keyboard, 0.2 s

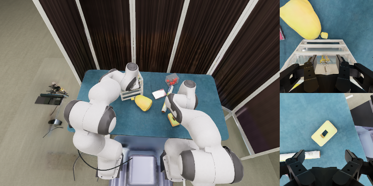R 295 1019 510, 0 100 1, -45 1 -89, 85. L -63 1007 696, -7 98 19, -95 -1 -31, 42. Camera 1241, 1 84 54, 100 -1 0

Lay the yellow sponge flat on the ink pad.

R> d3 f26 s1 e8 L> x1
